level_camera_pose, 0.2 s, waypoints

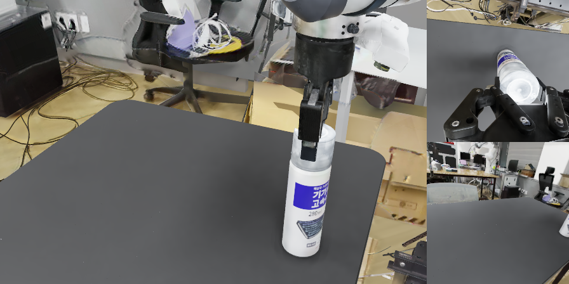R 143 361 599, 1 100 0, -33 1 -94, 58. Camera 555, 0 51 86, 100 0 0
R536590400501600500467501406058

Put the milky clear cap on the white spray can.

R535591400500600500467500406019
